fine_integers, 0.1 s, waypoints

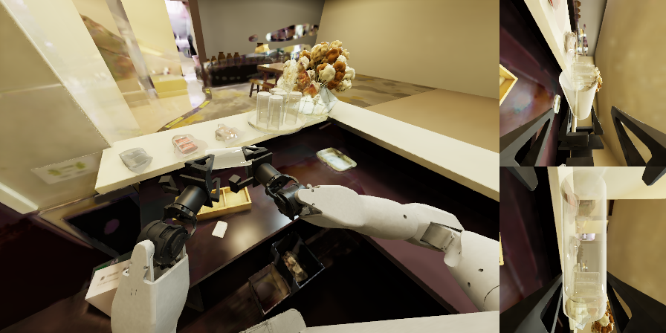R 541 -61 319, 96 28 -4, 3 2 100, 62. L 504 48 323, 82 -57 0, 1 1 100, 89. Base. Head -17 42. Camera 170 42 618, 71 -22 -67, -30 -95 0
54108,-6147,31853,10805,14484,13844,6178,50365,4794,32334,14325,7653,7463,8895,0,0,0,-2996,7298

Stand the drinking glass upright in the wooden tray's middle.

54501,-6899,33453,10726,14011,13825,2021,51320,4495,32334,14325,7653,7463,8895,0,0,10,-2992,7304
